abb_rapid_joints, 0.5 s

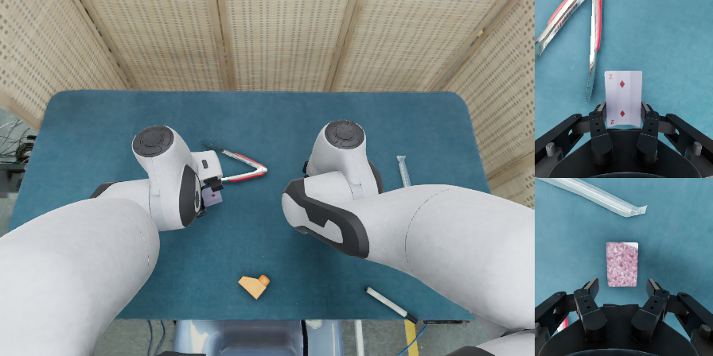R joints 2 21 11 -129 -7 149 40, 525 -122 59, -1 0 -100, -92 -39 1, 72. L joints -42 16 33 -139 -24 151 32, 488 186 72, 1 -4 -100, -92 -39 1, 49. Camera 248 2 856, 37 1 -93, 6 -100 2
T_ROB_R: MoveAbsJ [1.9,21.4,11.2,-128.6,-7.0,148.6,40.3], vmax, fine, tool0;
T_ROB_R: g_MoveTo 72.1;
T_ROB_L: MoveAbsJ [-41.7,15.9,32.9,-138.9,-23.5,151.0,32.5], vmax, fine, tool0;
T_ROB_L: g_MoveTo 49.3;

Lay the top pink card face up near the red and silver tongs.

T_ROB_R: MoveAbsJ [3.2,23.8,9.9,-128.7,-8.7,151.7,41.6], vmax, fine, tool0;
T_ROB_R: g_MoveTo 72.3;
T_ROB_L: MoveAbsJ [-39.5,22.1,30.0,-137.5,-26.1,154.4,34.6], vmax, fine, tool0;
T_ROB_L: g_MoveTo 49.4;
